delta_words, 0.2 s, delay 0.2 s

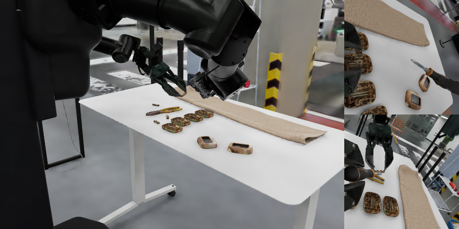R 94 327 1170, -15 38 91, 62 76 -21, 26. L 42 390 1328, 70 54 -46, -68 31 -67, 33. Camera 500, 0 35 94, 100 0 0

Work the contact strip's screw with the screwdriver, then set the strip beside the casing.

R right 39 up 2 near 10 ccw 2 tipright 5 close 26 L left 8 down 28 away 13 tipnear 3 ccw 16 tipleft 9 close 11
